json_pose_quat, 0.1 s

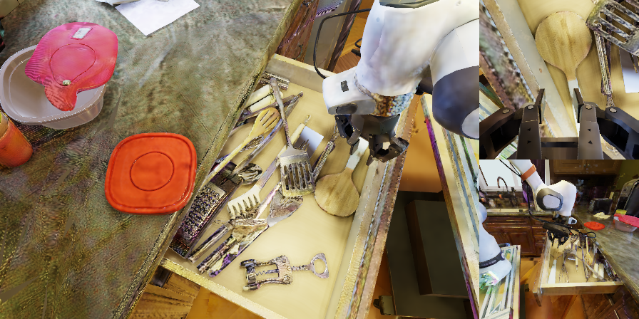R 359 -18 -40, -18 8 -98, 72 -67 -19, 37. Camera 593 288 514, 3 -45 -89, -100 -7 0
{"arm": {"position": [0.359, -0.018, -0.040], "rotation": [0.074, -0.912, -0.399, 0.067], "gripper": 0.037}}

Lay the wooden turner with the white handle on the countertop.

{"arm": {"position": [0.359, -0.037, -0.075], "rotation": [0.065, -0.877, -0.473, 0.056]}}
